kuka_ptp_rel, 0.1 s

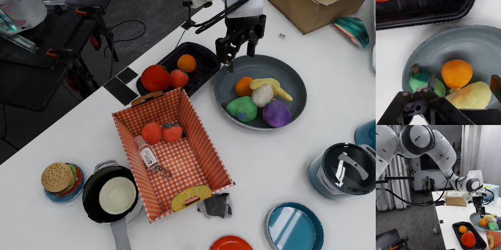R joints -2 39 -6 -97 -3 146 33, 716 -99 102, 16 -11 -98, 58 81 0, 74. Camera 692 -549 577, -12 45 -89, 97 23 -2

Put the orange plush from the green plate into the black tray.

PTP_REL {A1 0.01, A2 -0.05, A3 -0.01, A4 -0.07, A5 -0.07, A6 0.01, A7 -0.03}
GRIP(74.3)
